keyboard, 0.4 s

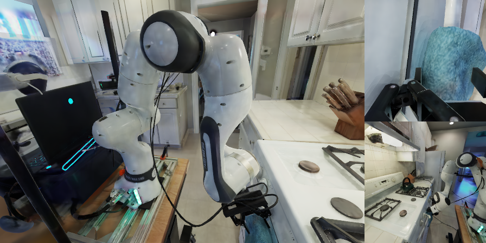R 239 591 346, 44 84 -33, -88 48 4, 69. Camera 431, -3 39 92, 100 7 0

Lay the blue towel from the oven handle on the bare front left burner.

> r1 x3
